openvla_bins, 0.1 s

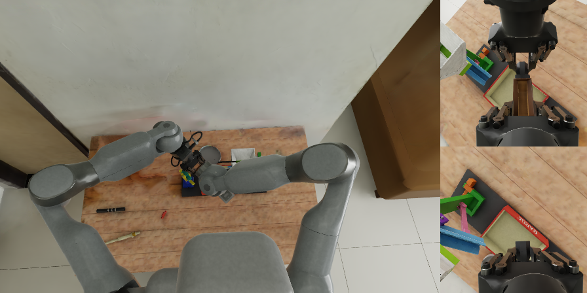R -17 158 1159, 1 17 99, -70 71 -11, 25. L -72 103 1147, 37 48 79, -69 72 -11, 34. Camera 1272, 0 -44 -90

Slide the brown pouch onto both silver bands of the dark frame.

128 128 128 128 128 128 0 128 128 128 128 128 128 141
